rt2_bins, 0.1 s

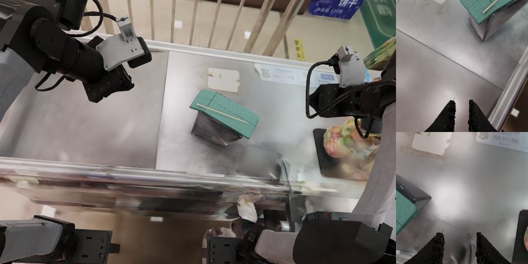R 327 -327 270, 53 12 -84, 20 -98 -1, 29. L 302 100 281, 32 -48 -82, -87 -48 -6, 14. Camera -3 1 708, 44 -11 -89, 4 -99 14

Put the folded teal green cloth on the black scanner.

0 128 128 128 128 128 128 173 128 130 128 128 128 130 214
